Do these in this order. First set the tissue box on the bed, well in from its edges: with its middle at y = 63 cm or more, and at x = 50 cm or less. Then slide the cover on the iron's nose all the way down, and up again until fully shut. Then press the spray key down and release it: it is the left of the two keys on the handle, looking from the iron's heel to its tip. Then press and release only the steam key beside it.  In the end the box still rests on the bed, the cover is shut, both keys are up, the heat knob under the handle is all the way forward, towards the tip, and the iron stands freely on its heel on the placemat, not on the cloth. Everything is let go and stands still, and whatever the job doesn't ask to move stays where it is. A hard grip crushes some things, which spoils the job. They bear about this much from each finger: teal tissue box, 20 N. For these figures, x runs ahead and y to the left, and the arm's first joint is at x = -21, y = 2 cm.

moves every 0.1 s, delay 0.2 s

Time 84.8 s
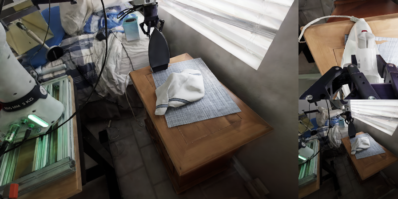C548 R492606447501596471598505521036e415484394

R507503483489502496490
R507502483489502496490
R508501484489502495490
R508501483489502495490
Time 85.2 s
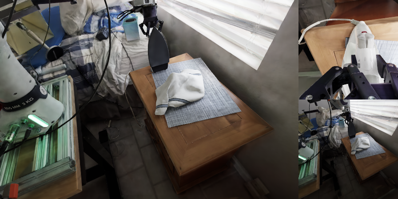C548 R491607449502595468598505521036e415487396

R508500481490502495490
R508500480491502496490
R508499479492502496490
R508499479492502496490
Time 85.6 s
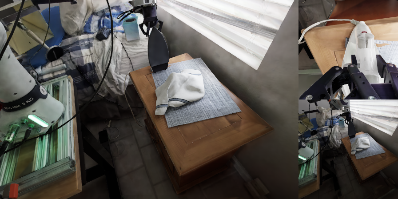C548 R491608451502594466598506521036e415490397

R508499479492502496490
R508499479492502496490
R508499479492502496490
R508499478492502496490
R508499478492502496524
R508499478492502496524
R508499478492502496524
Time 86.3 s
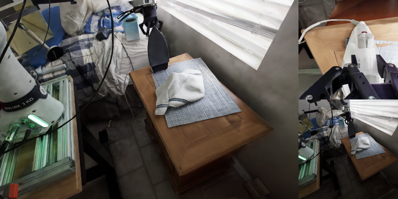C548 R491608451502594465598506521036e415490397

R509498479493502496518
R509495484495502496505
R506491491497501497500
R502491496
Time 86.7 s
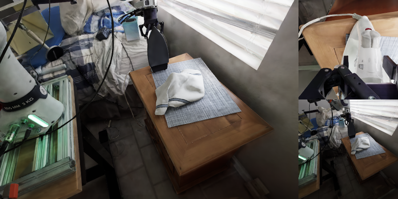C548 R492610446503592460598505519060e415491398

R499492500
R497494501
R497495501
R498496500
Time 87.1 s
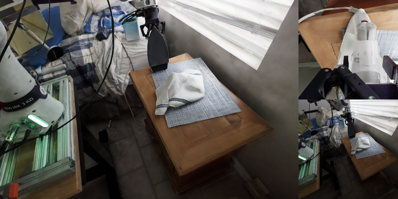C548 R494609445505591459598504519060e415492398

R499497499
R498488503
R498480507
R497465515
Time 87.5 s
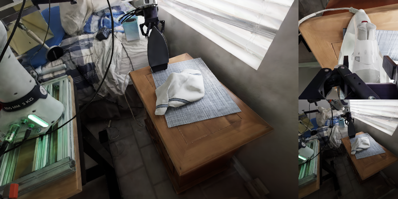C548 R493607446505591459598503519060e415490397

R497452522
R496444527
R497441529
R499460522
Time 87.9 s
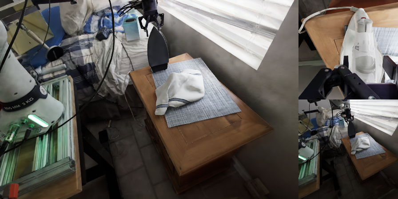C548 R492595450504591459598504518060e414488396

R501480514
R502498507
R503507502
R503509502
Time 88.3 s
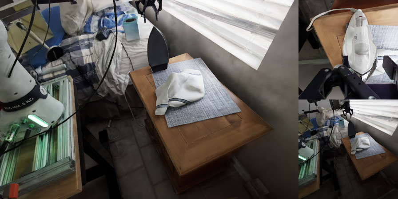C548 R491583455504592460598504518060e413486396

R503509502
R503508502
R503507503
R503504504
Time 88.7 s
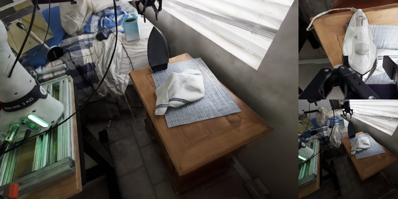C548 R491583455504591459598504518060e414486396

R503502504
R503500504
R502499502
R501499501
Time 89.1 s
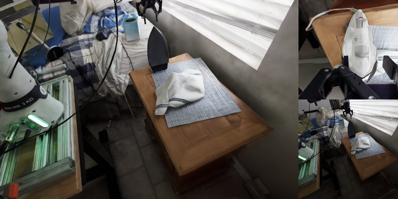C548 R491585455504591459598504519060e414488396

hold
hold
hold
hold
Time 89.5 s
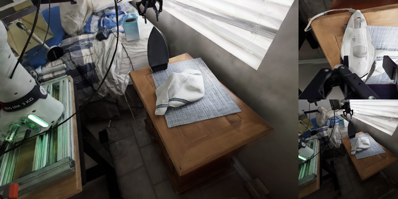C548 R492585455504591459598504519060e414488396

hold
hold
hold
hold
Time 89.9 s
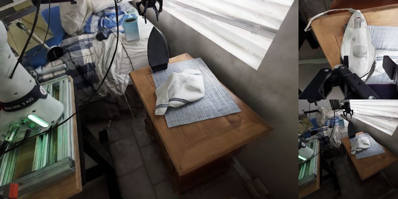C548 R492585455504591459598504519060e414488396

hold
hold
hold
hold
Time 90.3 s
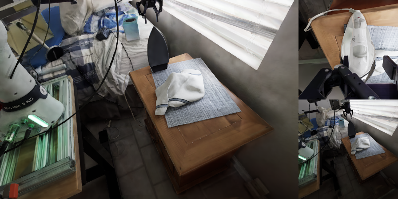C548 R492585456504591459598504519060e414488396

hold
hold
hold
hold
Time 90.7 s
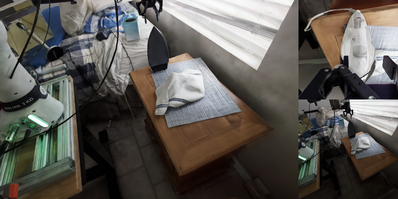C548 R492585456504591459598504519060e414488396

done
